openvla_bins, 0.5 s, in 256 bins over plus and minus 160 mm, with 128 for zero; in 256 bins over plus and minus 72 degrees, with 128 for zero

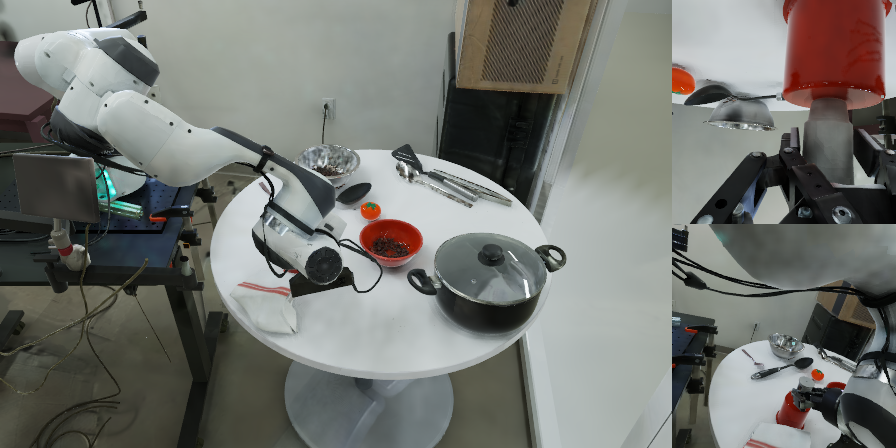R -85 24 1276, -19 -15 97, -97 19 -16, 44. Camera 924, 0 -79 -62

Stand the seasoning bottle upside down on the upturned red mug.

128 128 129 128 128 128 205
